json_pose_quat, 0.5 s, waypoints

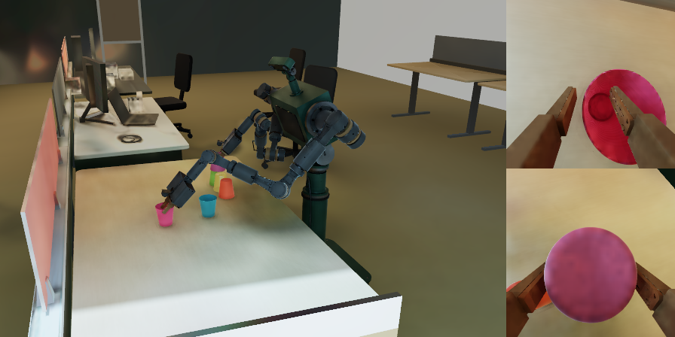R 485 -103 157, 60 -22 -77, -34 -94 0, 61. L 821 243 86, 65 -10 -75, 0 -99 13, 31. Base. Head 12 49. Camera 1091 1967 882, -33 -88 -34, -94 35 0
{"right": {"position": [0.485, -0.103, 0.157], "rotation": [0.058, 0.926, -0.164, 0.336], "gripper": 0.061}, "left": {"position": [0.821, 0.243, 0.086], "rotation": [0.063, 0.936, 0.021, 0.346], "gripper": 0.031}, "base": [0.000, 0.000, 0.000], "head": [0.201, 0.849]}

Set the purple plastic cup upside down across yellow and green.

{"right": {"position": [0.484, -0.103, 0.151], "rotation": [0.059, 0.926, -0.164, 0.335], "gripper": 0.072}, "left": {"position": [0.821, 0.244, 0.077], "rotation": [0.059, 0.935, 0.023, 0.348], "gripper": 0.000}, "head": [0.200, 0.847]}
